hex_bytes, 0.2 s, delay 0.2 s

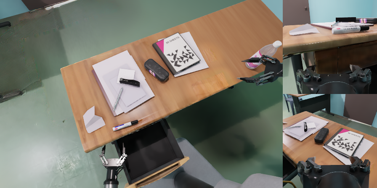R 425 564 316, -74 58 34, 42 0 91, 88. L -131 839 32, -1 26 97, 100 1 1, 88. Camera 1024, 1 94 34, 100 -1 0

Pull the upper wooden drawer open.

8008008008008008000007D58497657FF7F57FE000
